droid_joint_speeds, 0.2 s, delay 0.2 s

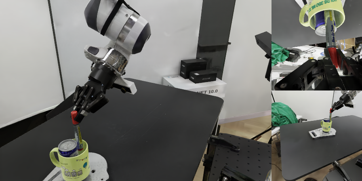R joints -43 18 25 -130 55 126 -132, 526 -7 226, 18 72 -67, -95 29 5, 17. Camera 155 371 540, 40 -82 -42, -90 -44 0

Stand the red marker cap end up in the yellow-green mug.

[0.01, 0.07, 0.00, 0.01, 0.00, 0.05, -0.04, 0.99]
